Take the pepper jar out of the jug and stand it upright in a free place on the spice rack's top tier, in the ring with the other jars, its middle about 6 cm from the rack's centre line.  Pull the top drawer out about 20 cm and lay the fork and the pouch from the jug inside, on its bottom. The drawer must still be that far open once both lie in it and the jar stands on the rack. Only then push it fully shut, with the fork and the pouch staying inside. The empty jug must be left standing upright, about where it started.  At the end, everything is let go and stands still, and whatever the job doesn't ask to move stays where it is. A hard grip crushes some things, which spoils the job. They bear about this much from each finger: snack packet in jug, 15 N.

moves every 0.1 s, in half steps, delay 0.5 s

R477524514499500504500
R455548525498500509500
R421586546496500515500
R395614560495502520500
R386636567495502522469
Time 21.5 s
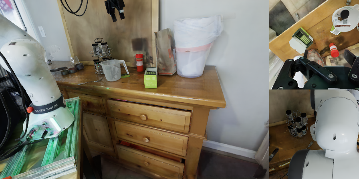C527 R481500445517598504445506583088e376439367

R386646567495502522469
R403658556495504522471
R415666547495504522482
R444654532496506517492
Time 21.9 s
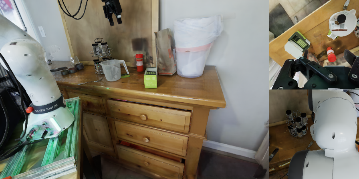C527 R474507448512599502443505582088e376439367

R468638520497506513500
R486588512500506508500
R494546510501506506500
R498512509503506503500
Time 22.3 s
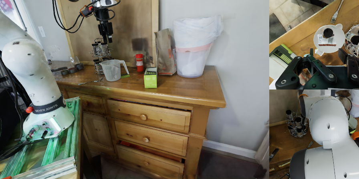C527 R457528458501600498442502581061e380438370

R498496509504504501500
R498492509
R499492506
R499492504
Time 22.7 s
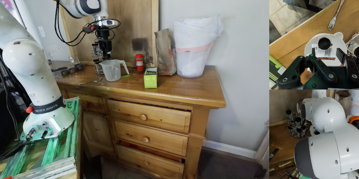C527 R452548460495600495442501581057e387437375

R500494502
R500494500
hold
hold
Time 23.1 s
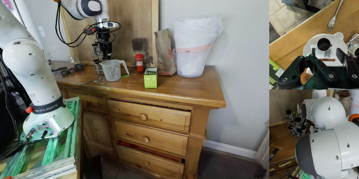C527 R452549461493600496443500582057e388436376

hold
hold
hold
hold
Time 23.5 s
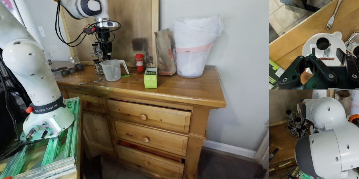C527 R452548461494600497443499582057e388436376

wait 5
R500524498498498500500
R500546500498496500500
R500568502
R503582505
R507586504
R510584506
R510558506
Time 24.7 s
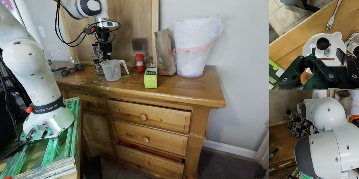C527 R451549461494600497443499582057e388436376

R510536506
R510516506499496494500
R512506505499496494500
R512504505499496494500
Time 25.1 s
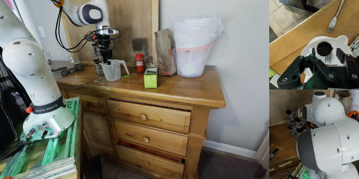C527 R450559460492600497443498582057e392436379

R511502503499498494500
R509504504
R507504502
R503504503
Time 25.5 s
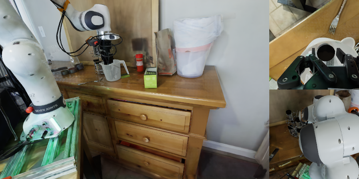C527 R450565461491600497443498582057e396436381

hold
hold
hold
hold
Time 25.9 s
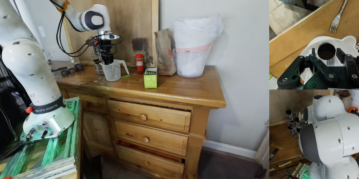C527 R451565461494600496442500582057e396436382

R500496502
R500496502
hold
hold
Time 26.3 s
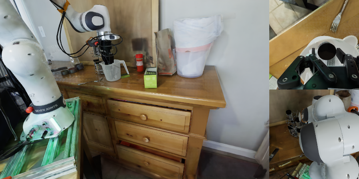C527 R452565461494600496442500581057e396436382

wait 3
R500500498500500500460
R500500498500500500460
R500500498500500500460
R500500498500500500460
R500500498500500500460
R500500498500500500460
hold
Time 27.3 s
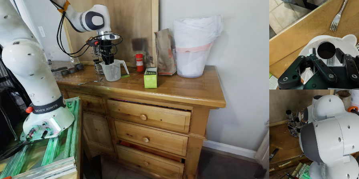C527 R452565461494600496442500582049e396436382

hold
hold
hold
R498476499
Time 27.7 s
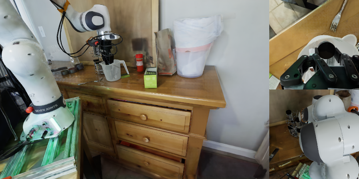C527 R452565461494600496442500582044e396436382

R497452497
R497424497
R498400499
R496372501
R493354504
R492336508505498503490
R491324513505496503490
R495314532507494504490
R500310549507494504490
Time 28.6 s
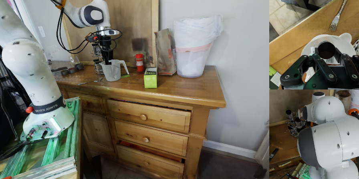C527 R452557460495600494443502582044e392436379

R507316579506494507490
R512326600504494507490
R519348629502496508490
R524368653499498506490
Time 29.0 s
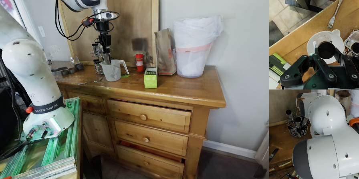C527 R453535460496600494444503583044e385437374

R523404680499498506490
R519430699498498509490
R507482706498498509490
R494522707498500511490
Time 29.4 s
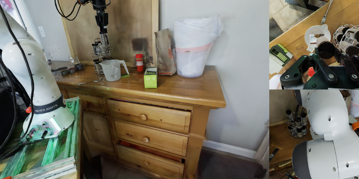C527 R453508469497600497443501582044e385437374

R479574676500500510490
R466608642500500508490
R471614593499500506490
R479604557
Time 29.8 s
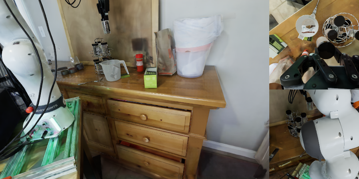C527 R455493490498600497442502582044e401437387

R487564532
R494532516
R495510512
R494500510
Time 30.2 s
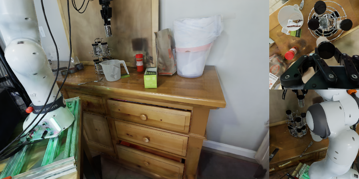C527 R452504512495600495443501582044e417442402

R494500510
R494500510
R494502508
R495502503
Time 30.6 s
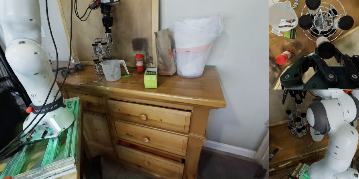C527 R451514516493600494443501582044e421445406

R498502499
R501502496
R503502495
R503502497
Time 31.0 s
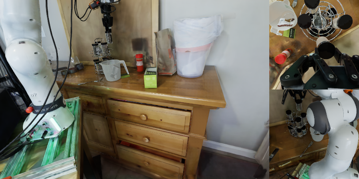C527 R451514517493600496443500582044e421445406

hold
hold
hold
hold
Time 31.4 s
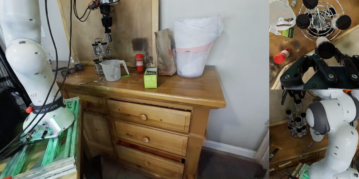C527 R450514518494600496442500582044e420445406

R493502498
R490504494
R488504493
R485506489
R483506488
R483504488
R481508490
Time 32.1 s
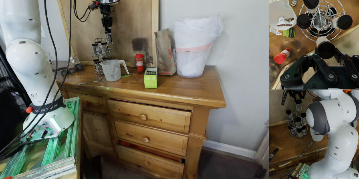C527 R450514517495600496442500582044e420444405

R481510490
R482510492
R485514496503502505490
R487514497503502505490
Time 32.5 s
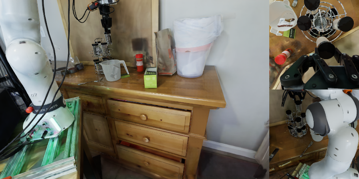C527 R449515516496600495442501581044e419444404

R489514498501502506490
R491516498501502506490
R491516498501502506490
R492516500501502506490
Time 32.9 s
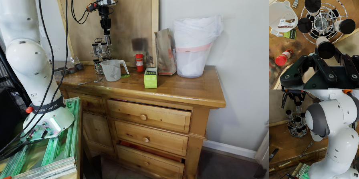C527 R448517515497600495442502581044e417443403

R492516500501502506490
R492516500501502506490
R492514502501502506490
R492516502501502506490
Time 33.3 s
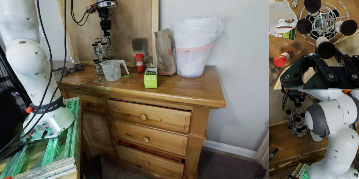C527 R447519515497600495442502581044e417443403

R492518502501502506490
R492516502501502506490
R492518502501502506490
R493518504501502506490
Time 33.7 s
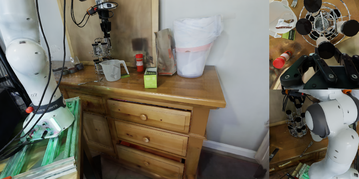C527 R447522515497600495442502581044e417443403

R493518504501502506490
R493518504501502506490
R493520504501502506490
R493518506501502506490
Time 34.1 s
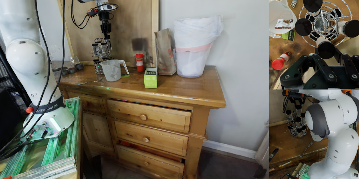C527 R447524514497600495442502581044e417443403

R493520506501502506490
R493520506501502506490
R493520506501502506490
R493520506501502506490
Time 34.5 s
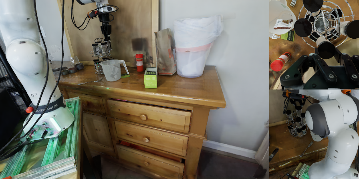C527 R447527514497600495442502581044e417443403

R494522508501502506490
R494520508501502506490
R493520506501502506490
R500500500500500500490
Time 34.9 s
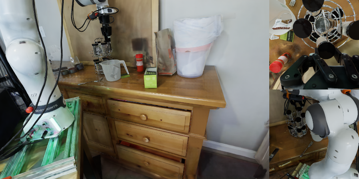C527 R447529514497600496441502581044e417443403

hold
hold
hold
R500500500500500500517
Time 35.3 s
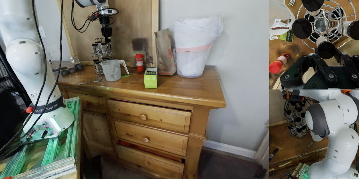C527 R447530514497600496441501581044e417443403

R500500500500500500517
R500500500500500500517
R500500500500500500510
hold
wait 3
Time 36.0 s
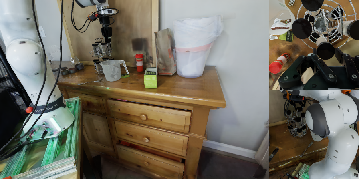C527 R447530514497600496441501581055e417443403

hold
hold
hold
hold
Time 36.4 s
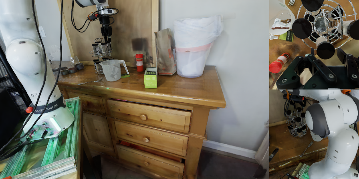C527 R447530514497600496441501581061e417443403

R500476500
R500450500
R513416478507498502500
R528390452512496505500
R542394403519492512500
R555410361522490513500
R559452327524490513500
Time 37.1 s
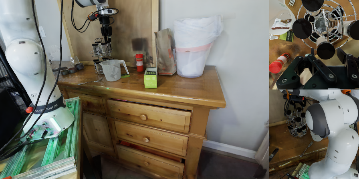C527 R447530514497600496441501581061e417442402

R557488311526490512500
R551520313528490512500
R547540318529490509500
R545558327529490509500
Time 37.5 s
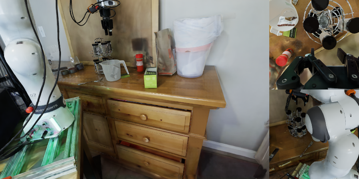C527 R453517509496600503441495581061e411440396

R541566336531490507500
R541574344531492507500
R540578350531492507500
R539584357530492505500
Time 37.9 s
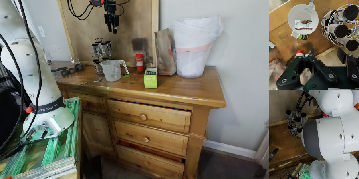C527 R464514483489599512440483578061e398436381

R541588365530492505500
R543594370532492503500
R544598376532492503500
R548604383531490501500
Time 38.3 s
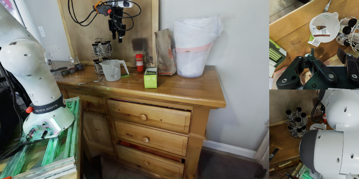C527 R473525456484596522439473574061e389436372

R553612388529490501500
R559620393529490499500
R563628394528492497500
R566638398528490497500
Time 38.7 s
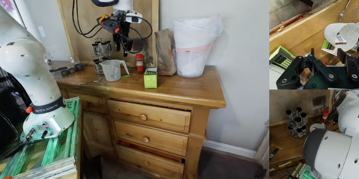C527 R480540433480593533439463570061e389436369

R568646399528490495500
R574652406527488493500
R581660410527488491500
R582670421526486490500
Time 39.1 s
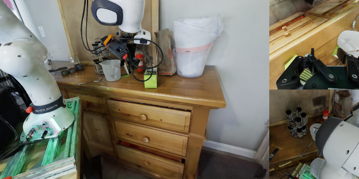C527 R485557413478588543437454562061e399436369

R580680431528484489500
R576686457530482489500
R574690482534482488500
R560668529530484489500
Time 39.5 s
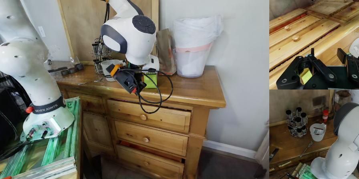C527 R490577398478581554435447554061e420439372

R550644564526486490500
R540610587519490491500
R535582594512494491500
R534548566506498490500
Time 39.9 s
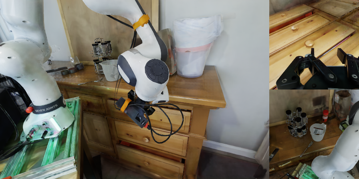C527 R496601387479576562430444544061e448452375

R533528533502498491500
R531512509500500492500
R533506498500500492500
R530506497500502492500
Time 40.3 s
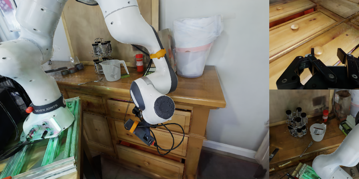C527 R498622395476569568427441534061e465469374

R526508498500502492500
R522508497501500494500
R512508497
R506508499
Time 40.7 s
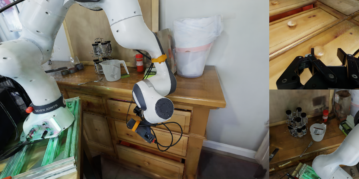C527 R499626402475568569426441532061e468473376

R500506502
R499502504
R497498505
R499496502
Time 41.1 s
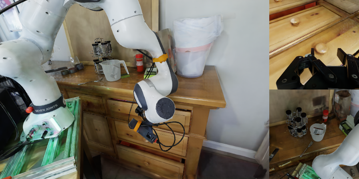C527 R502626401478568570425443532061e468473376

R498496500
R500496498
R500496500
R498496500
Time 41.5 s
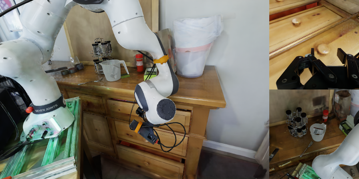C527 R503627401478569569424443532061e469474377

R499496502
R499496502
R499496502
R498496500
